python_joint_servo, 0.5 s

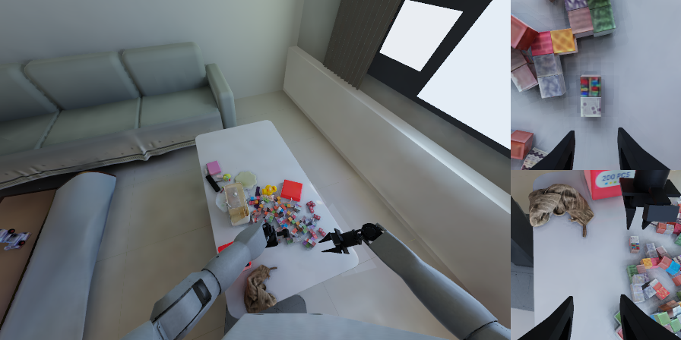R joints 7 -44 23 85 1 17 67, 355 -246 222, -10 76 -64, 99 13 1, 37. L joints 15 12 -53 -60 -28 29 44, 424 -32 60, 2 -28 -96, -100 -10 1, 34. Torso joints -170. Base. Camera 162 59 1059, 61 0 -80, 0 -100 -1
right.servo_j([0.126, -0.774, 0.400, 1.482, 0.012, 0.291, 1.173])
right.gripper.move(0.037)
left.servo_j([0.259, 0.217, -0.923, -1.053, -0.482, 0.499, 0.771])
left.gripper.move(0.034)
torso.move(-0.170)
base.move(0.000, 0.000, 0.000)

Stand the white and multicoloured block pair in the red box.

left.servo_j([0.264, 0.207, -0.925, -1.031, -0.482, 0.489, 0.761])
left.gripper.move(0.035)
